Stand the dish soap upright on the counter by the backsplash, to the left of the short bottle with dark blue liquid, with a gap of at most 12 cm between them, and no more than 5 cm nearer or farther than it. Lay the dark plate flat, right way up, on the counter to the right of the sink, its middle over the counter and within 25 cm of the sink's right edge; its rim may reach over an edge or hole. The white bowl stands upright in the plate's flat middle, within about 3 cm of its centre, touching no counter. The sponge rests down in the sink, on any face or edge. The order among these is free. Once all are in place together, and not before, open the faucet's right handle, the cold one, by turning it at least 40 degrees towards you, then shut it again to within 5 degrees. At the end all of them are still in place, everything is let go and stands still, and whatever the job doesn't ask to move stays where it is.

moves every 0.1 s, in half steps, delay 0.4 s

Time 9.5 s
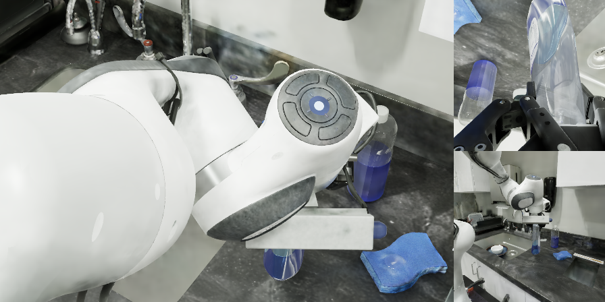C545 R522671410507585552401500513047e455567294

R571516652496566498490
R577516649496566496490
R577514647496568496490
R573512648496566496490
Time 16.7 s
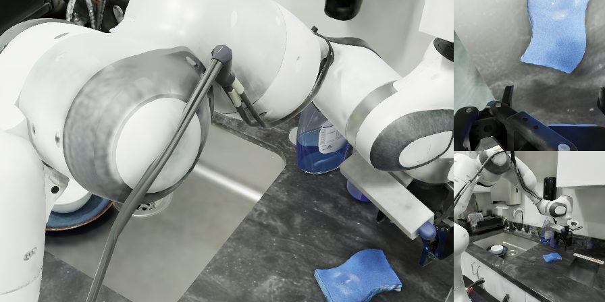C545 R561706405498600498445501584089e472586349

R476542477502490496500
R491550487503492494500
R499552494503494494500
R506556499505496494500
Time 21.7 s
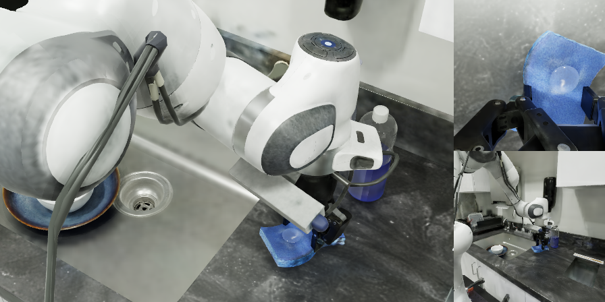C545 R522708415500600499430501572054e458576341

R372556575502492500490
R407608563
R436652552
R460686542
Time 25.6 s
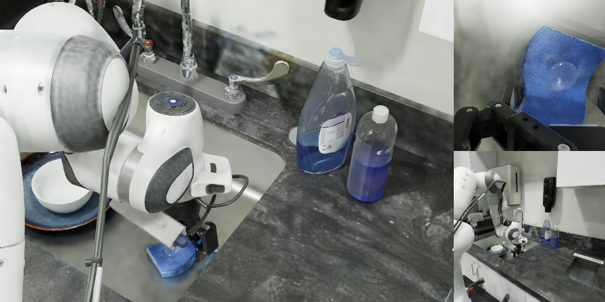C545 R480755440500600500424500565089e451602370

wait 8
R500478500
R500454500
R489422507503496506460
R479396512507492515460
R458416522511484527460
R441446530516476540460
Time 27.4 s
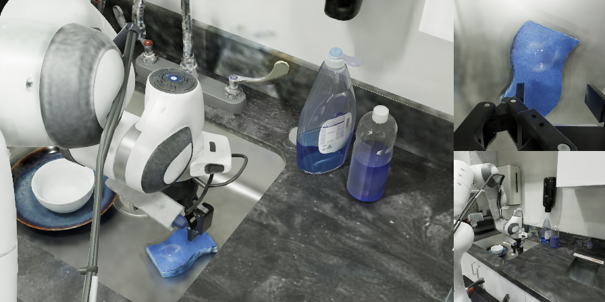C545 R475741444492599506422490562060e454594364

R434520574529470555500
R434520580529470555500
R435520582529472553500
R439518582529474553500
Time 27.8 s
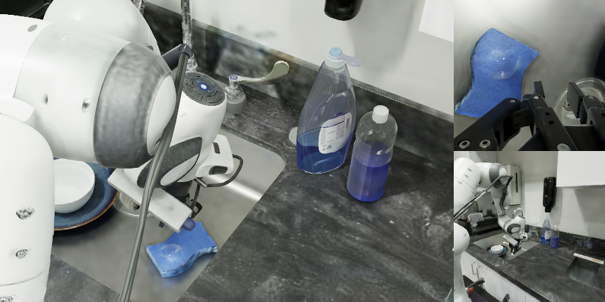C545 R465740448468594514420465548028e465595362

R450514575527478547500
R461512568524482541500
R480506554519490528500
R492502543514496520500
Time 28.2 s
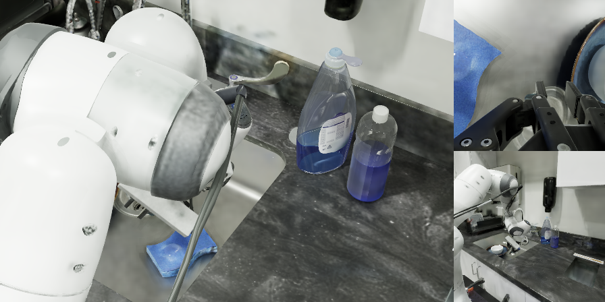C545 R455742454444581517425442532028e476604363

R499496534509498513500
R501492528507498509500
R504492524507500509500
R504494522507500509500
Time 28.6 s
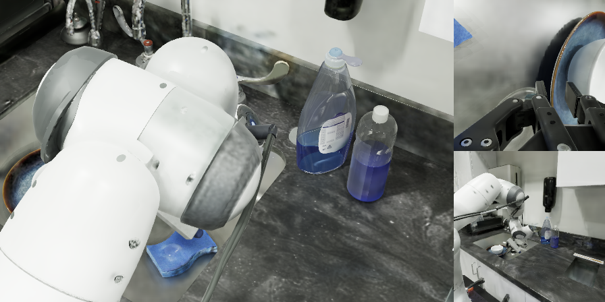C545 R450745459433572518431431522028e482612365

R504498517505500507500
R505502511504500504500
R501502506
hold
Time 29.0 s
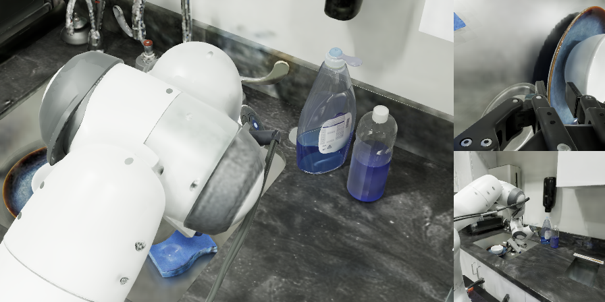C545 R450744462432570519433429520028e483614366

hold
hold
hold
hold
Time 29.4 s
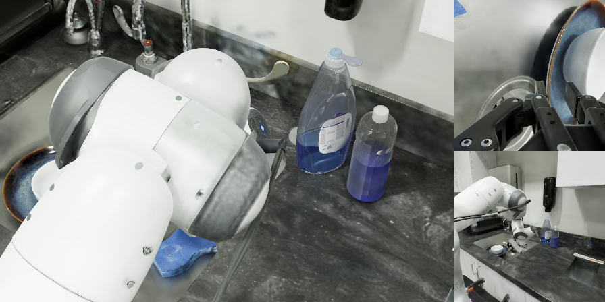C545 R450744463430568521434427519028e484616366

hold
hold
hold
hold
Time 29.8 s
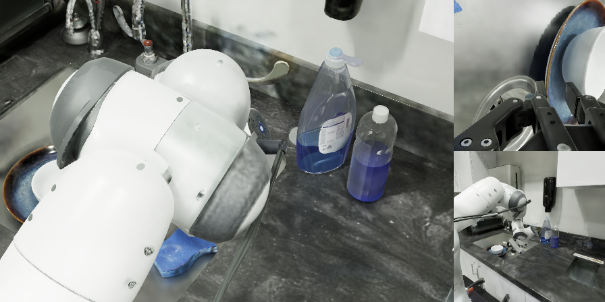C545 R450744463430568521435427519028e484617366

hold
R497512508
R492524517
R482536520498500500493
R471548523498500500493
R470550521498502500495
R472546521
R476540522
R477532524
R486524523
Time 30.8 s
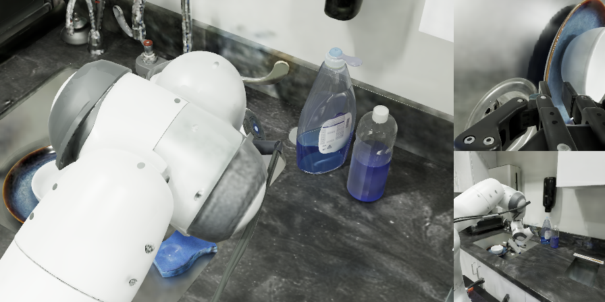C545 R446747464429567519435426518021e483619368

R494520519
R500516516
R503514514
R503514514
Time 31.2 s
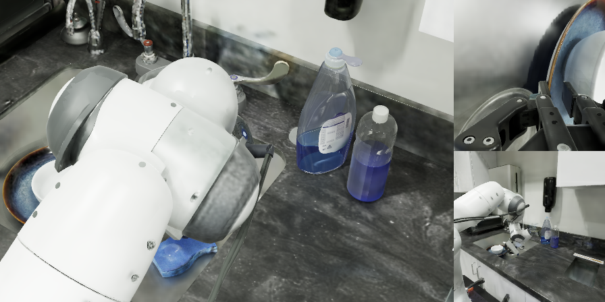C545 R442750466429567519435426518022e482622370

R501514512
R499510508500502498479
R498506504500500498479
R500502502500500498481
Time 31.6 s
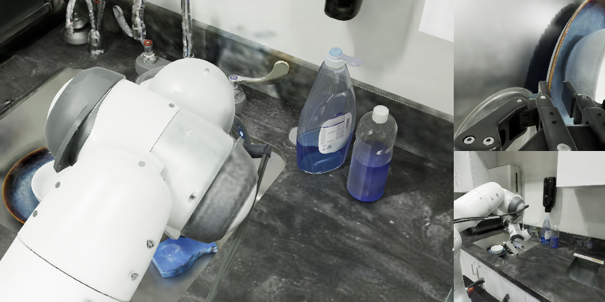C545 R442751467429568520435427519022e481623370

R500498500500500500490
R498496498500498500495
R498496498500498500495
R500496498500498500495
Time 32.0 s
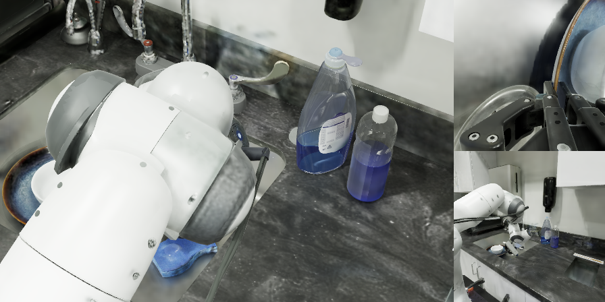C545 R442753468430568521434427520006e481624371

R500496498
R498496498
R498496498
R500496498
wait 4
R498486498501500506495
R498474498503500512495
R498464498504500519495
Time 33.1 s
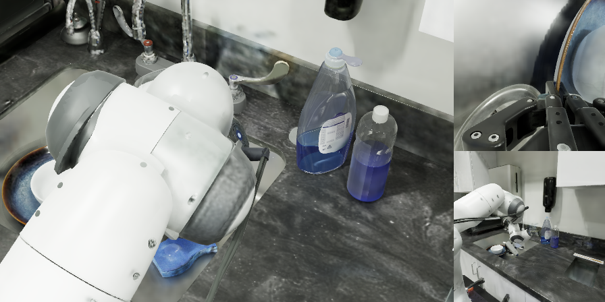C545 R442752468430569520434427519006e481624371

R498458498506500525495
R500466498506500521495
R496470500506500517495
R493472505507500513495
R489472507507500513495
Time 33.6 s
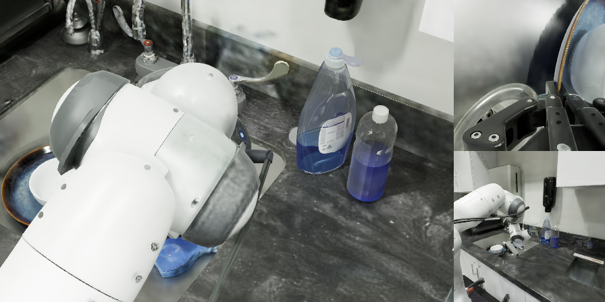C545 R442750468428566520437425519006e483624370

R487472507505500511495
R489474505505500511495
R493476505505500511495
R498482504503502508495
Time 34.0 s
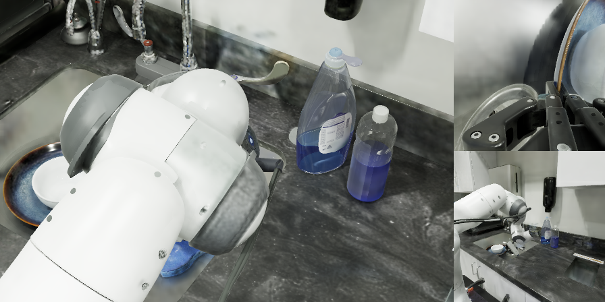C545 R443750467426564521439423519006e485625369

R502488504
R502496502
hold
hold
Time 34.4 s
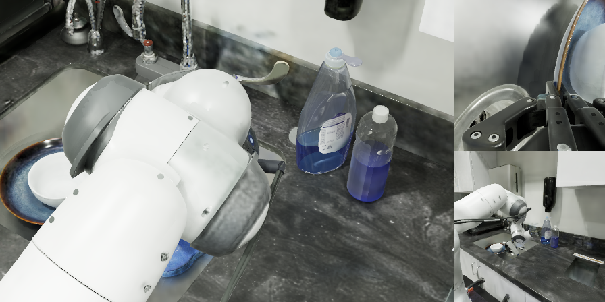C545 R441747467423561521442420517006e485625369

hold
hold
hold
R500480500500498502495
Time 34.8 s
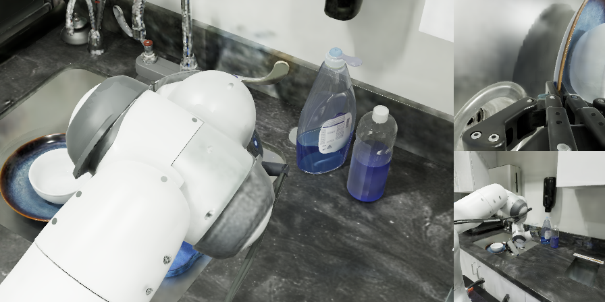C545 R442746468423559523443419517006e486624368

R500460498497498506495
R515426487497500508495
R532398477495500510495
R563380452495502506494
R584372428494502501493
R598378406494502499491
R604384392492502499491
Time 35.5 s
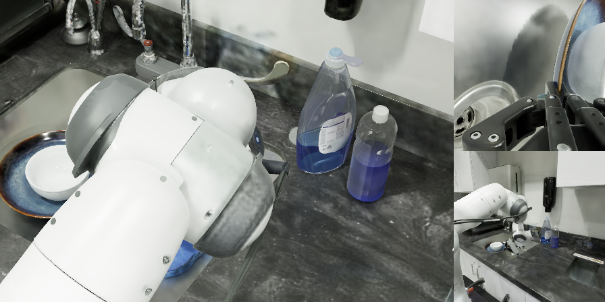C545 R442740468420556522446417516008e487621366

R604398384492502497491
R607408380494500495491
R609420378494500495491
R611428377495498493491
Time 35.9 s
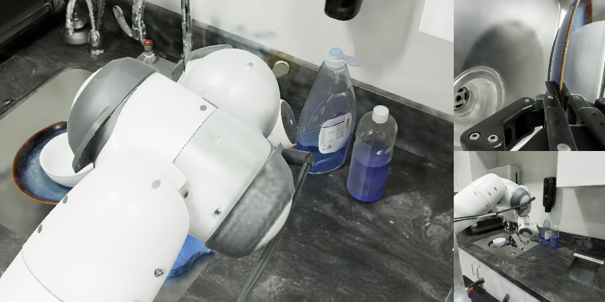C545 R456723461419554522449416516009e490610357

R617440375495498491491
R619448376495496491491
R623460376495496491491
R625470376493496491491
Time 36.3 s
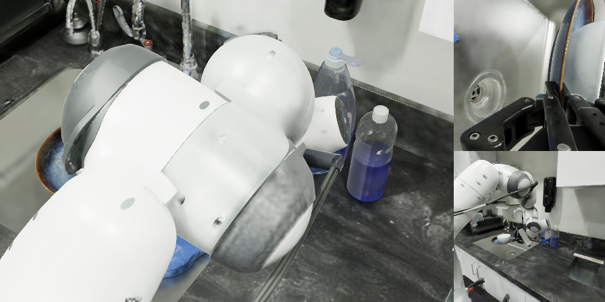C545 R474708445418552523451415517009e492597344

R627482376493498491491
R629490379493498491491
R633498383495496491491
R634504385495496491491
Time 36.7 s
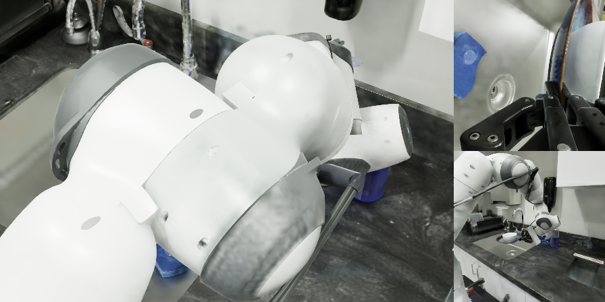C545 R490701431419553523449416517009e493592336

R636510387495496491491
R638514389495496493491
R640520392493496493491
R640524394492496495491
